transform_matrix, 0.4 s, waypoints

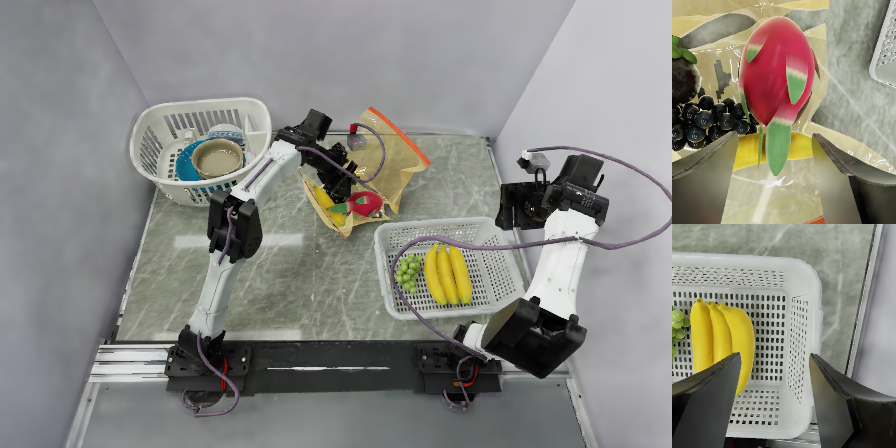R 270 -411 242, 60 7 -80, 11 -99 -1, 54. L 443 -30 136, 8 -70 -71, -90 -36 25, 60. Camera -174 12 962, 51 -2 -86, -1 -100 1
right matrix: 0.791 0.106 0.603 0.270 0.080 -0.994 0.070 -0.411 0.607 -0.007 -0.795 0.242; gripper: 0.054
left matrix: 0.433 -0.898 0.083 0.443 -0.614 -0.361 -0.702 -0.030 0.660 0.253 -0.707 0.136; gripper: 0.060

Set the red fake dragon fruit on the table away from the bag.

right matrix: 0.789 0.104 0.605 0.270 0.076 -0.995 0.071 -0.411 0.609 -0.010 -0.793 0.242; gripper: 0.055
left matrix: 0.420 -0.907 0.007 0.444 -0.613 -0.289 -0.735 -0.032 0.669 0.305 -0.678 0.114
